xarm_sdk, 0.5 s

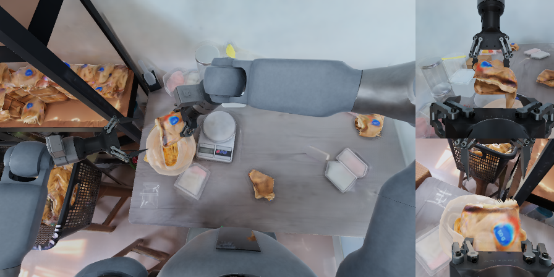R 418 192 234, -5 57 -82, 93 32 18, 67. L 382 287 264, 40 -82 -42, -92 -35 -19, 103. Camera 155 11 873, 33 11 -94, 4 -99 -10
right.set_servo_cartesian([418.3, 192.2, 233.5, 167.9, -33.3, 115.9])
right.set_gripper_position(549)
left.set_servo_cartesian([381.7, 287.2, 264.2, -155.1, -62.5, -91.8])
left.set_gripper_position(850)

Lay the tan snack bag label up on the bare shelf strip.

right.set_gripper_position(211)
left.set_servo_cartesian([401.5, 232.9, 240.0, -153.9, -59.6, -92.5])
left.set_gripper_position(817)
